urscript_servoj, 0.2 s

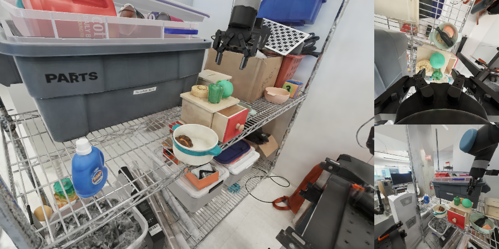R joints -206 -49 64 -94 -79 48, 718 -143 221, -9 26 -96, -96 -27 1, 72. Camera 358 372 345, 61 -60 -51, -66 -75 9
servoj([-3.5900, -0.8582, 1.1134, -1.6370, -1.3762, 0.8297])
rq_move(40)

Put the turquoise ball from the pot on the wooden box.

servoj([-3.5903, -0.8649, 1.1123, -1.6371, -1.3765, 0.8288])
